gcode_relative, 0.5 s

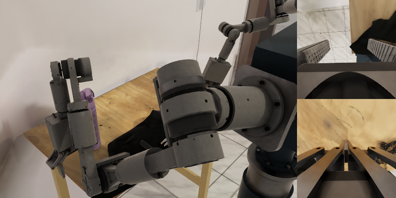R 398 -269 19, 20 24 -95, -61 -72 -32, 0. L 371 430 110, -2 0 -100, -3 -100 0, 81. Camera -205 710 750, 58 -60 -55, -72 -70 0

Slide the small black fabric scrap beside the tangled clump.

T1 G91 G1 X-5.4 Y-4.9 Z6.7
